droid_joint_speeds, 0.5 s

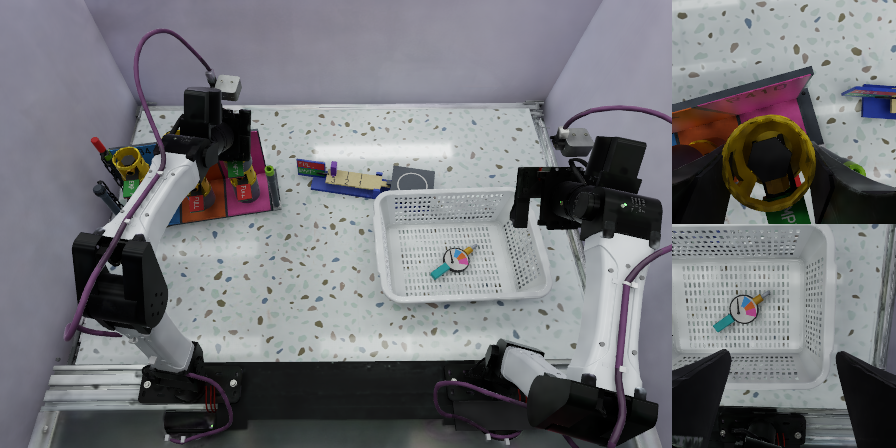R joints -17 63 78 -65 -10 -13, 248 -351 267, 64 1 -77, 1 -100 0, 84. L joints -10 95 81 -24 -3 -2, 461 232 199, 77 -9 -63, -12 -99 1, 56. Camera -165 19 967, 49 -1 -87, -1 -100 0

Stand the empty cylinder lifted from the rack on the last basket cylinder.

[0.00, 0.00, 0.00, 0.00, 0.00, 0.00, 0.00, 0.00, 0.01, 0.00, 0.00, 0.01, 0.00, 0.15]
